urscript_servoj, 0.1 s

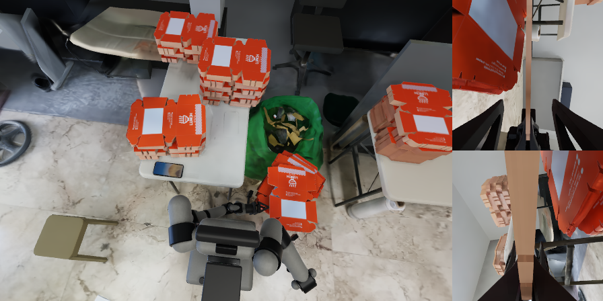R joints 48 57 -11 -79 118 16 -80, 142 -308 -146, 97 23 5, 1 19 -98, 5. L joints 6 8 -57 -65 72 16 -24, 224 -230 -131, 18 -96 -22, 2 -22 98, 52. Camera -35 14 1244, 41 2 -91, 10 -99 2
servoj([0.8340, 0.9958, -0.1947, -1.3810, 2.0594, 0.2760, -1.4014]) # right
rq_move(242) # right
servoj([0.1115, 0.1466, -0.9949, -1.1343, 1.2606, 0.2819, -0.4261]) # left
rq_move(109) # left

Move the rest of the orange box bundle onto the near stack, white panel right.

rq_move(255) # right
servoj([0.1083, 0.0585, -0.9762, -1.0343, 1.2371, 0.2963, -0.4234]) # left
rq_move(106) # left
